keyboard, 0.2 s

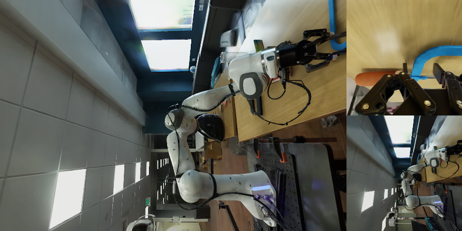R 450 497 -352, -57 82 12, -18 1 -98, 52. Camera 516, 96 -4 -28, 4 100 0

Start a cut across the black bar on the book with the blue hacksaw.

-
